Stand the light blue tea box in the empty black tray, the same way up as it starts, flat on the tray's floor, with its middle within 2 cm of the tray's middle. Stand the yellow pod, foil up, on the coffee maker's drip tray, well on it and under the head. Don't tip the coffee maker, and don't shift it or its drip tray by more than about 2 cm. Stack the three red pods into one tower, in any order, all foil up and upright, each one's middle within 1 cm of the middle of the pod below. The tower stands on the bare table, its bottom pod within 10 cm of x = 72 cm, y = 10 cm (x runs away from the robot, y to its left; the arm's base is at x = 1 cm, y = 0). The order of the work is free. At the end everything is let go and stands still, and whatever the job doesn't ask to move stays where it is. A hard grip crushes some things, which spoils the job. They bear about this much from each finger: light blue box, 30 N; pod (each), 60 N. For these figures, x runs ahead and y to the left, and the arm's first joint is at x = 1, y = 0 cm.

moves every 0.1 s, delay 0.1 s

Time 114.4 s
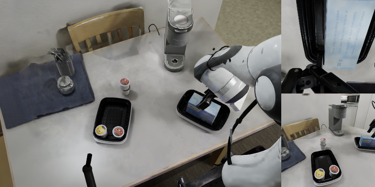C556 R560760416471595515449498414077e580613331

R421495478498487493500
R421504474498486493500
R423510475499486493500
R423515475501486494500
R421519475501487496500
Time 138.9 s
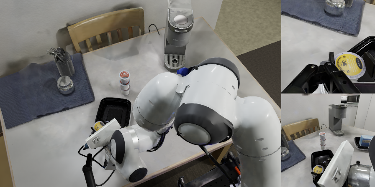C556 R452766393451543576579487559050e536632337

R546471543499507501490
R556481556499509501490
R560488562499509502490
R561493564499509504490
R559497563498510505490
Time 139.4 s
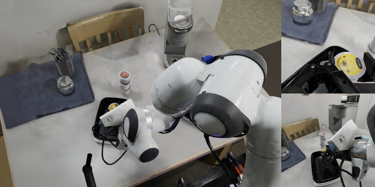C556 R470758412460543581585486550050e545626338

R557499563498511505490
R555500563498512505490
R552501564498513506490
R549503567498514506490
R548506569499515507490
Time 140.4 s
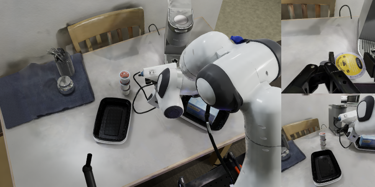C556 R519757462490541591599493514050e555631354

R545515566500514506490
R540516561500512506490
R531516551500510505490
R524516543499508505490
R514514532499505504490
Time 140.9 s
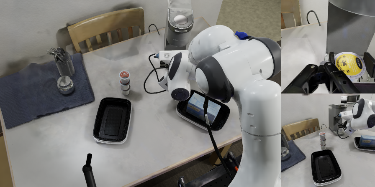C556 R538760483504540592600496498050e558638364

R507512525499503504490
R501509516500502504490
R497506511500502504490
R495505507500501503490
R495504506500501503490
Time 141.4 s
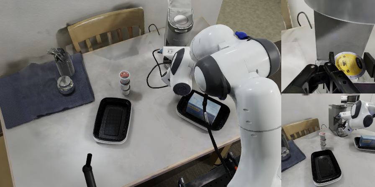C556 R542762489506540591600497495050e559643368

R496504505500501503490
R496504504499501503490
R497504503
R498503503
R499502502
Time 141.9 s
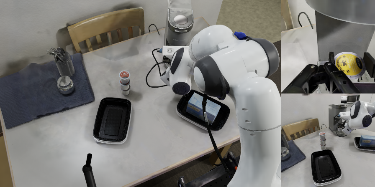C556 R541763490506541591600499494050e558644369

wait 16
R500502499
R500505499
R500508499501500500490
R500511499
R500511499
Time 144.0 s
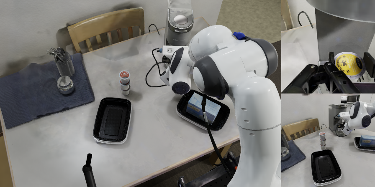C556 R541764491506541591600500494050e558645369

R500509500
R499506501
R499503502
R498502502
R497501501
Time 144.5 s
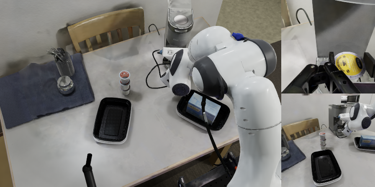C556 R542766490506541591600500493050e558646370

R497501501
R497500501
hold
hold
hold
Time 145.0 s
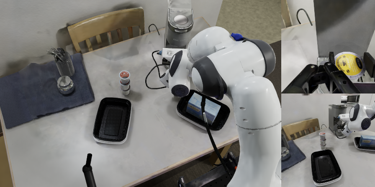C556 R541767490506540591600500493050e557646370

hold
hold
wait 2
R501502500
R501504500
R501504500
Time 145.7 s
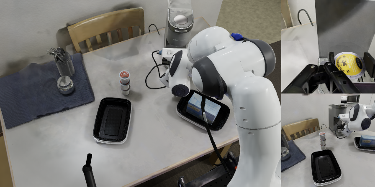C556 R541767491506540591600500494050e557646370

R501503500
R501501500500500499517
R500500501500500499517
R500500501500500499517
R500500500500500499510
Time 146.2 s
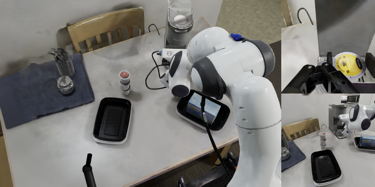C556 R541767491506540591600500494060e557647370

hold
hold
hold
hold
hold
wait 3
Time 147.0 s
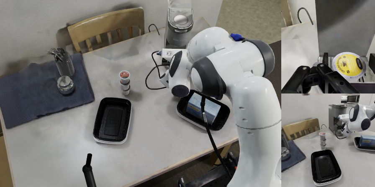C556 R541768491506540591600500494066e557647370

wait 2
R500497493
R500494487
R499487471
R500479456
R501471450
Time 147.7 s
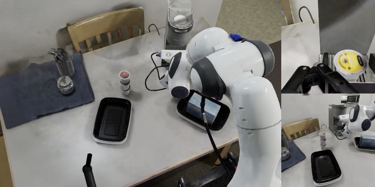C556 R540768488505540591600499495066e557645369

R502467450
R504469459
R506474468
R507482478
R507488485
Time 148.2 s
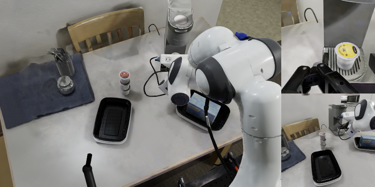C556 R538760476505540591600499495066e557636361

R506492489
R505494491
R504494493
R502495496
R501496498
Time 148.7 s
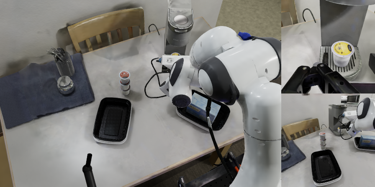C556 R540759473506540591600499494066e558633359

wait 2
R500502501
R500502501
R500502501
R499502501
R499502501
R499502501
R499502501
R500502501
R500502501
R500502501
R500502502
R500501502
R499501502
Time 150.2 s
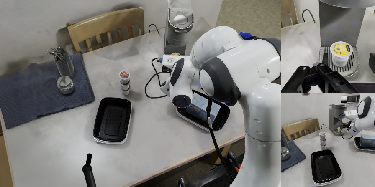C556 R540758472506540591600499494066e559633358

R499500502
R499500502
R499500502
hold
hold
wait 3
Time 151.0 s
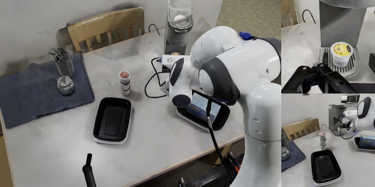C556 R540758473506540591600499494066e558633359

hold
hold
hold
hold
hold
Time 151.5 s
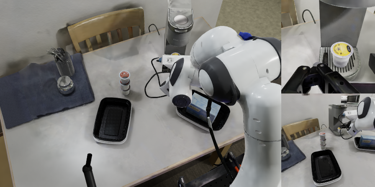C556 R540758473506540591600499494066e558633359

hold
hold
hold
hold
hold
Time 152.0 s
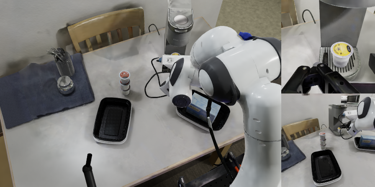C556 R540758473506540591600499494066e558633359

done
